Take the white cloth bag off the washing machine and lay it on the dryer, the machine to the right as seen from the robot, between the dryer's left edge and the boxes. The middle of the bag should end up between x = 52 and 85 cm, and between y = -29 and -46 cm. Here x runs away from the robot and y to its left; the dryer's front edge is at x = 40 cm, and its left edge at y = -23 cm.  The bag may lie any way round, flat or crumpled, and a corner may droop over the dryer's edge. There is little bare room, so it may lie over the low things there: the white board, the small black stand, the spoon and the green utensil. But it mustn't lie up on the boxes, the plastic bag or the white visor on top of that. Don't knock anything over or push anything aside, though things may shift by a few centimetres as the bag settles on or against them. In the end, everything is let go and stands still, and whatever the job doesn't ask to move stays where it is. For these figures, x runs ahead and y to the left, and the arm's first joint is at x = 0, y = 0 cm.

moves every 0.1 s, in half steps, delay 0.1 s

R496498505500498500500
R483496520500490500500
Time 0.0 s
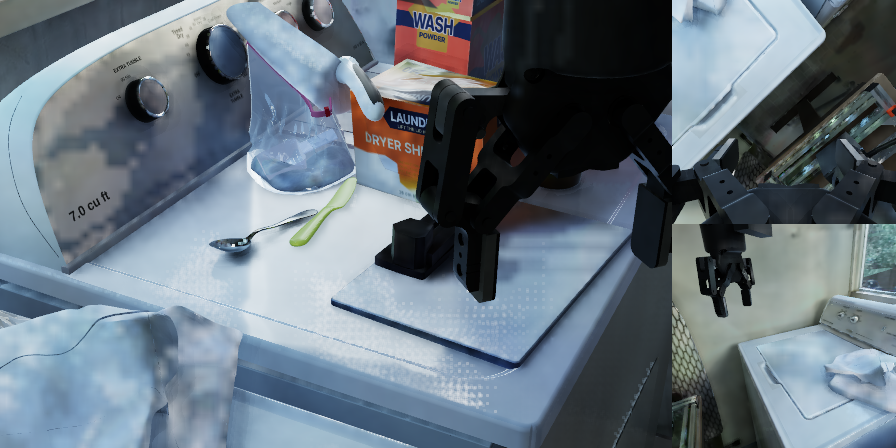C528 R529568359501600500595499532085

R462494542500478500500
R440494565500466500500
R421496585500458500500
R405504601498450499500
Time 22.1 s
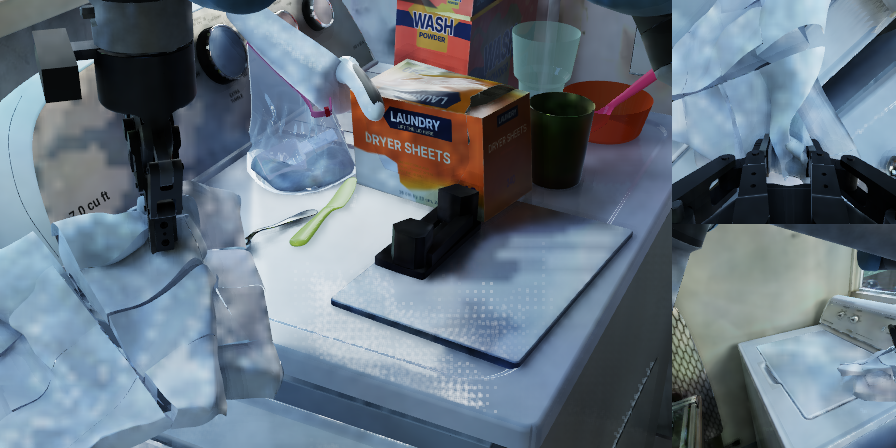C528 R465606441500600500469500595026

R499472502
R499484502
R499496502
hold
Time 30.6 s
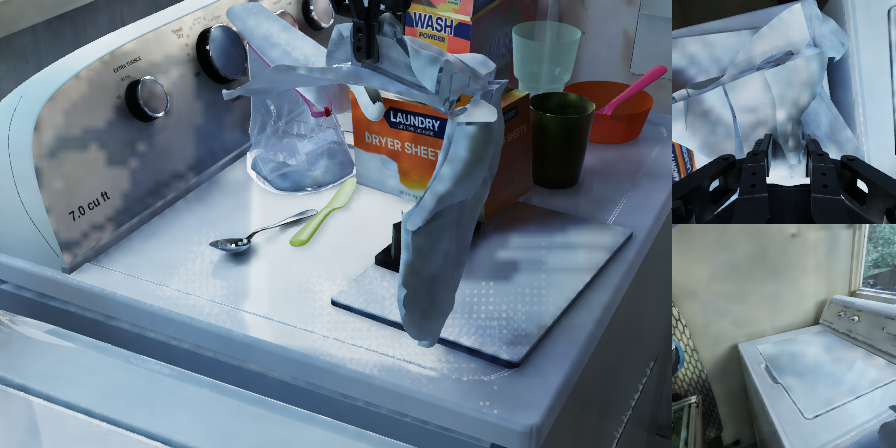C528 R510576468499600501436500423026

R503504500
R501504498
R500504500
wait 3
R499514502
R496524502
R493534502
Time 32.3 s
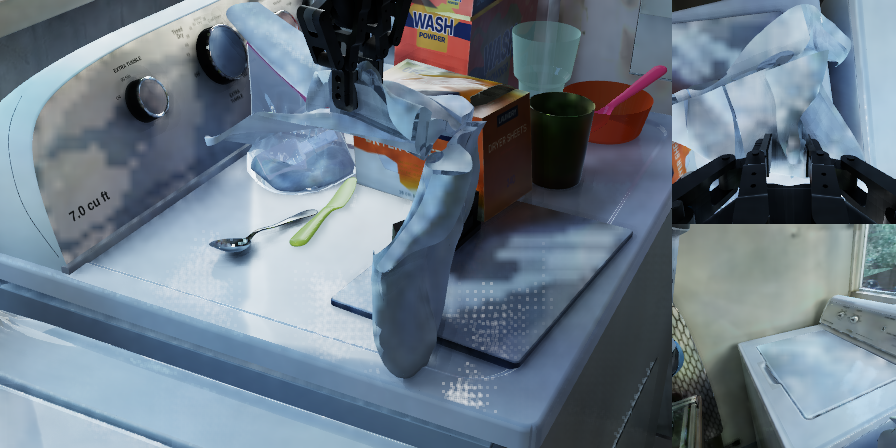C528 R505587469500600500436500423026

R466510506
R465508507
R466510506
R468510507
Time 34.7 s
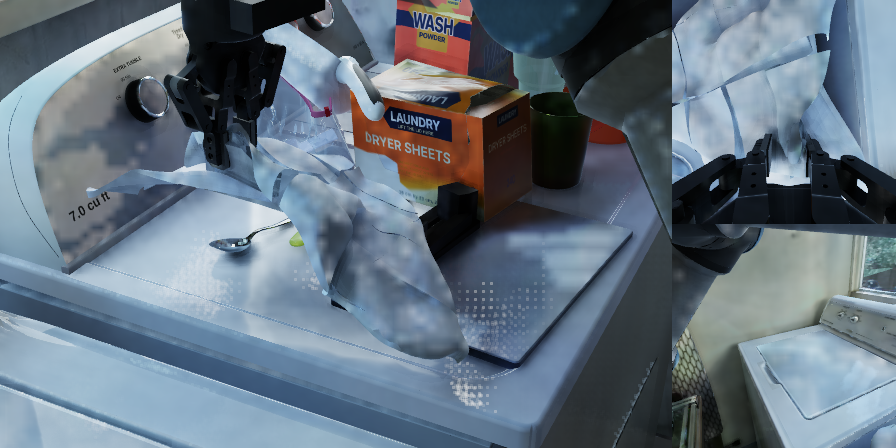C528 R476605476500600499436500423026

R479526509
R481526510
R481528510
R484528510
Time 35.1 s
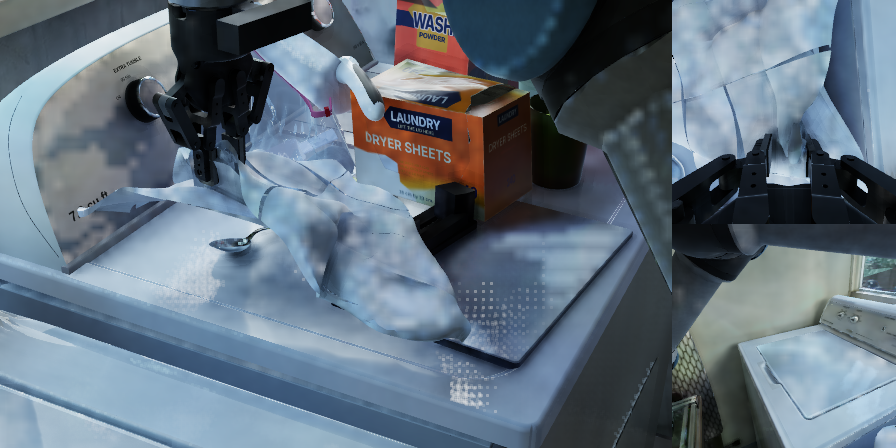C528 R473609477500600499436500423026

R484528507
R488518505
R488518505
R491518505
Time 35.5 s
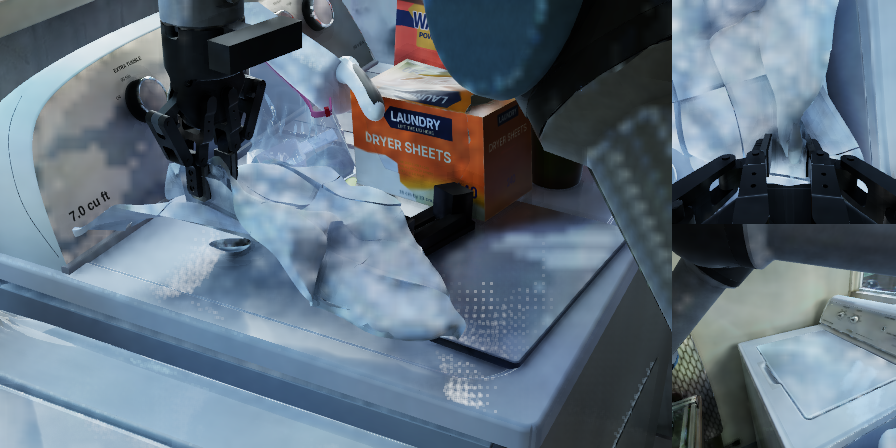C528 R471613479500600499436500423026

R491520505
R491518505
R491518505
R492518504
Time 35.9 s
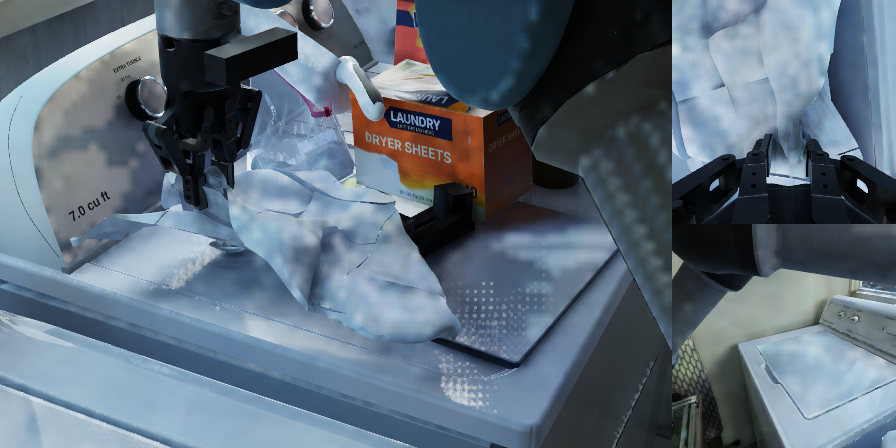C528 R470617480500600500436500423026

R492514504
R493514502
R493514502
R494514500
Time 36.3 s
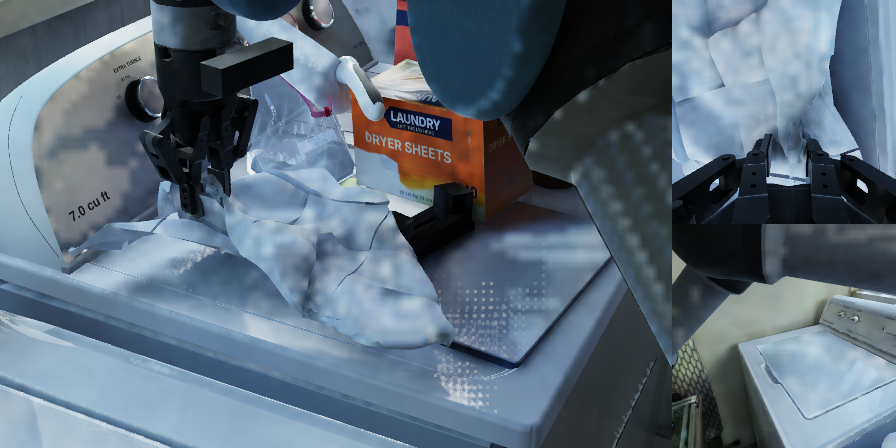C528 R469619480500600500436500423026

R494514500
R494512500
R494512500
R494508500
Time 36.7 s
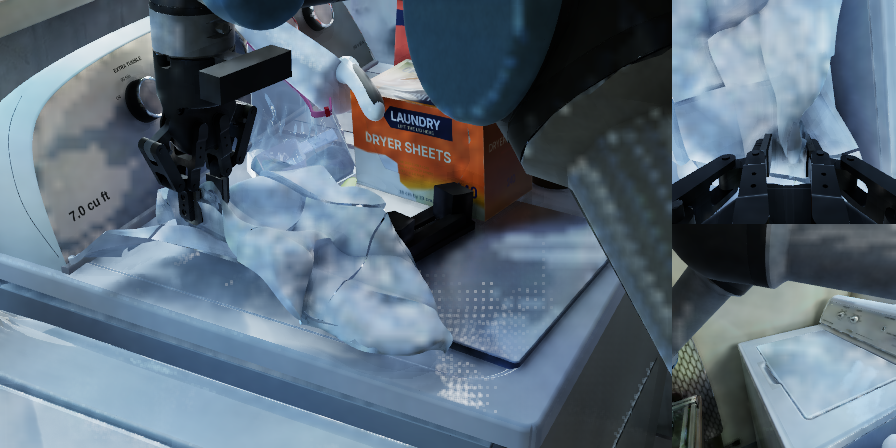C528 R469621480500600500436500423026

R496508502
R496506502
R497508500
R497508500
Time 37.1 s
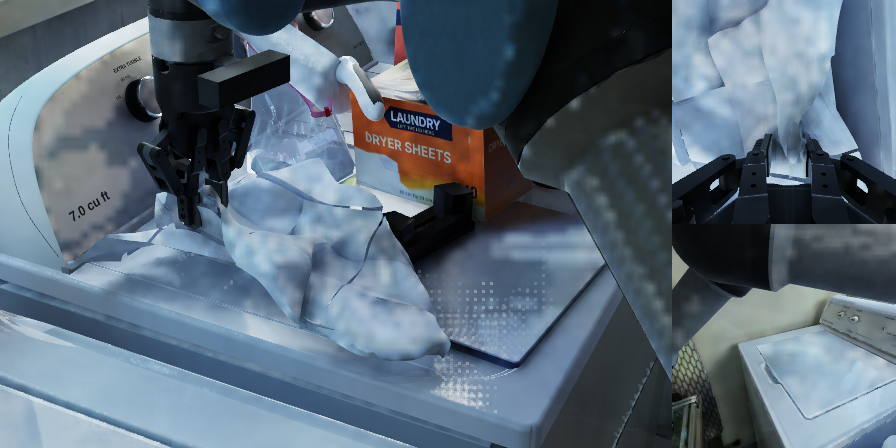C528 R468622480500600500436500423026

R497508500
R497508500
R497508500
R497508500
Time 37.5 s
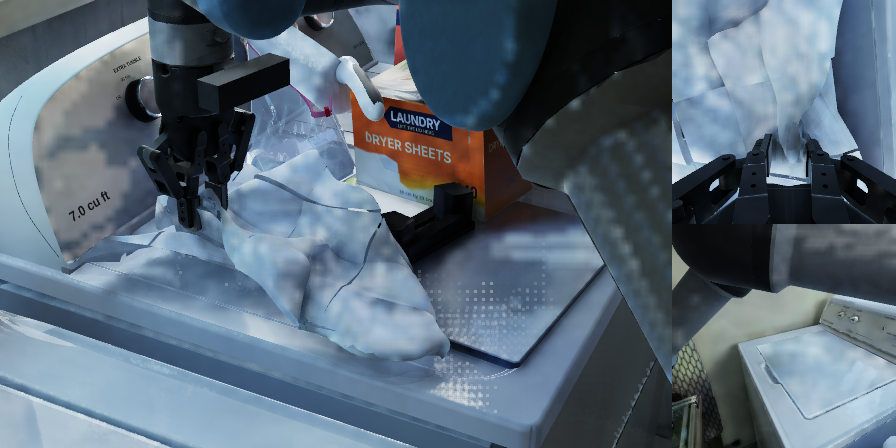C528 R468623481500600500436500423026

R496510499
R496510499
R496510499
R497508500
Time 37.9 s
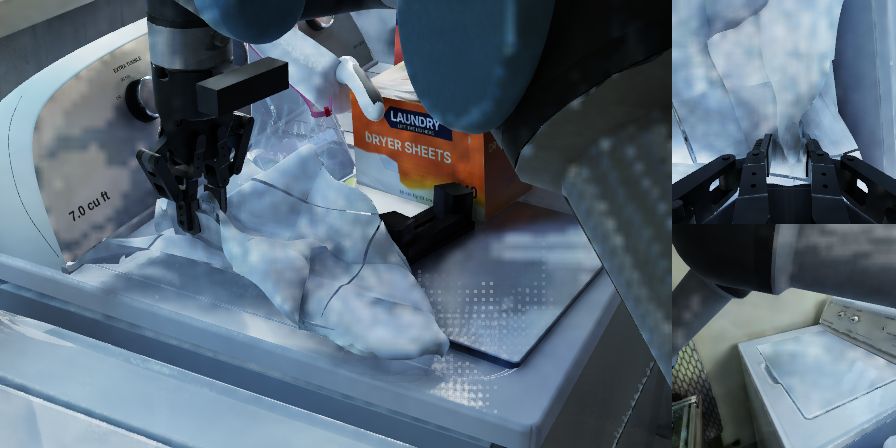C528 R468624481500600500436500423026

R497506500
R497506500
R497504500
hold
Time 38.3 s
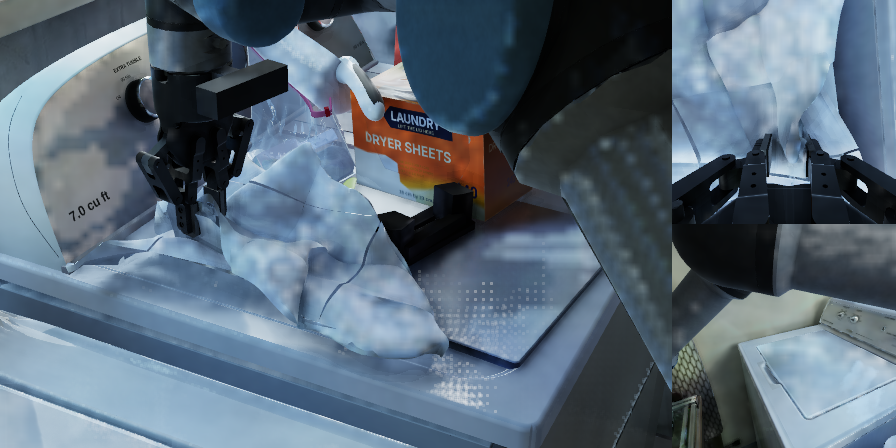C528 R468624481500600500436500423026

hold
R500502500498500499540
R500502500498500499540
R500500500500500500540
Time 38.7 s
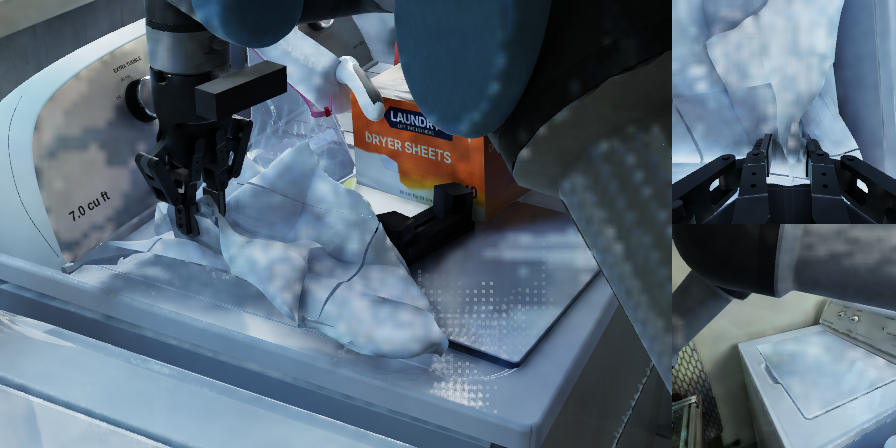C528 R468625481500600499436500423032

R500500500500500500540
R500498500500500500534
R500496500500500500521
R500498500500500500508
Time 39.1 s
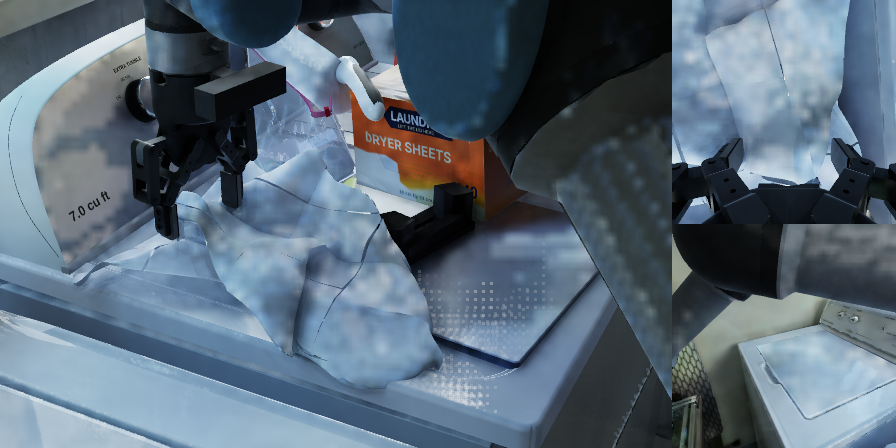C528 R468625481501600499436500423081

hold
hold
hold
hold
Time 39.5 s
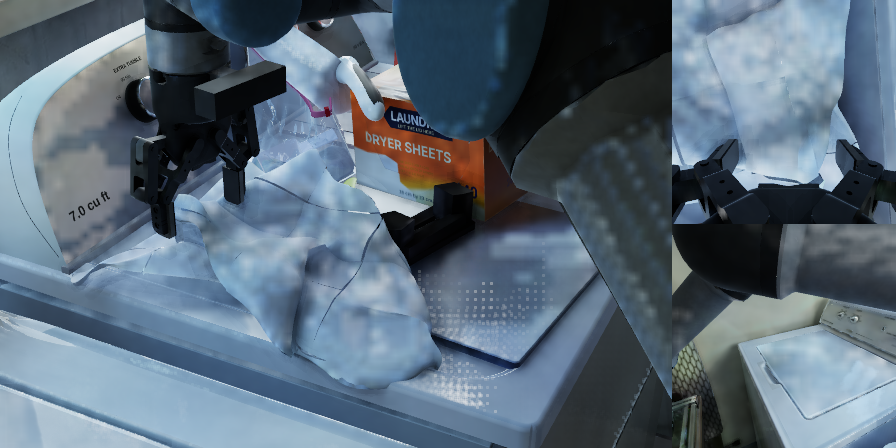C528 R468625481501600499436500423085

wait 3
R500488500
R500476500
R500472500
R500468500
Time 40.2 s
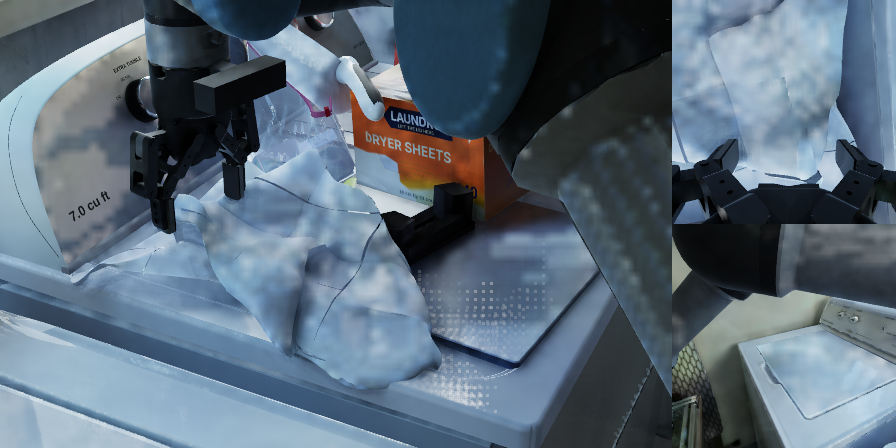C528 R468623481501600499436500423085

R500466500
R499460502
R499460502
R499458502
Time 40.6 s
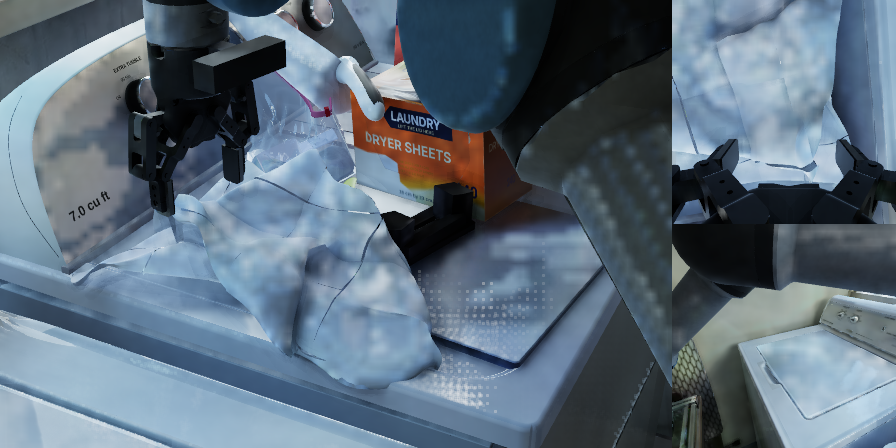C528 R468618480501600499436500423085

R499460502
R499460502
R499460502
R499458502
